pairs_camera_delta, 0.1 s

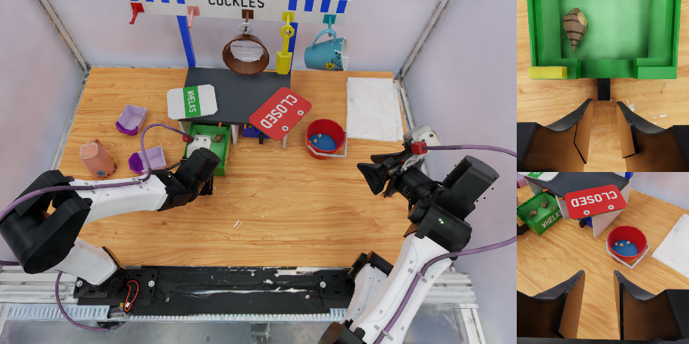R 241 -23 683, -53 -64 55, 84 -47 26, 33. L -163 25 912, 3 -27 96, 100 9 0, 30. Camera 855, 2 -46 -89

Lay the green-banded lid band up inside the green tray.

R: position x=+0 y=+0 z=+0 rotation rx=+0.0 ry=-0.1 rz=-0.1 grip=+1 | L: position x=+0 y=+1 z=-32 rotation rx=-0.2 ry=+2.5 rz=+0.0 grip=+1
